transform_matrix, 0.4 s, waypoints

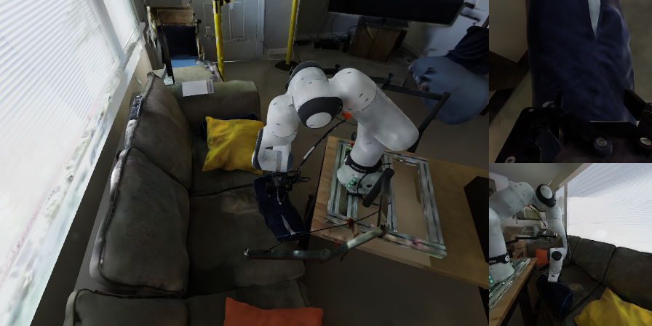R 304 96 319, -13 32 -94, 80 59 9, 82. Camera 225 790 1360, 24 -62 -75, -93 -36 0
matrix: -0.582 0.803 -0.128 0.304 0.742 0.588 0.322 0.096 0.334 0.092 -0.938 0.319; gripper: 0.082

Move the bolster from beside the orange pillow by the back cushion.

matrix: -0.608 0.787 -0.109 0.306 0.731 0.607 0.312 0.097 0.311 0.110 -0.944 0.296; gripper: 0.083
